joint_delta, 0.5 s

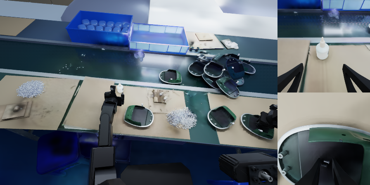R joints -34 75 62 -73 -101 -27 47, 344 -612 49, 15 -11 -98, -57 -82 0, 21. L joints 16 -20 -1 82 22 -11 -32, 560 297 99, 90 -16 -41, -17 -99 0, 74. Camera 91 206 775, 57 -6 -82, -5 -100 5

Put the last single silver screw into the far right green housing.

R476521494434500446526501 L500500500500500500500501
